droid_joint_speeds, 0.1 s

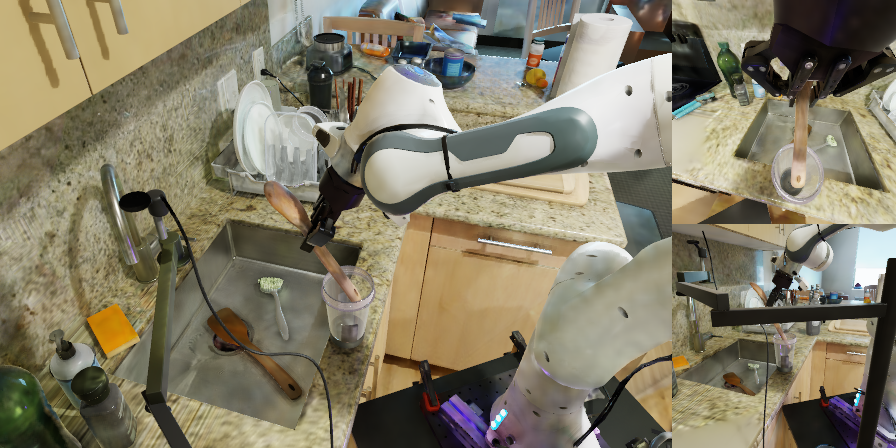R joints 36 -37 8 -156 23 143 -39, 303 330 419, 20 41 -89, 91 -40 3, 28. Camera -304 493 961, 73 -26 -63, -33 -94 0

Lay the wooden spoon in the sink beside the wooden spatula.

[-0.14, 0.12, 0.05, 0.69, -0.18, -0.60, 0.34, 1.00]
